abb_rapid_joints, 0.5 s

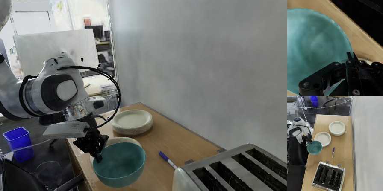R joints 17 13 -12 -150 -34 166 5, 444 43 112, 12 -17 -98, -52 83 -21, 3. Camera 263 -455 525, 58 73 -36, 77 -64 -6
MoveAbsJ [17.3,13.1,-12.1,-149.8,-33.9,166.3,4.8], vmax, fine, tool0;
g_MoveTo 3.4;

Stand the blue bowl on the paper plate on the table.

MoveAbsJ [21.3,19.5,-6.4,-139.5,-27.3,159.4,9.2], vmax, fine, tool0;
g_MoveTo 0.0;
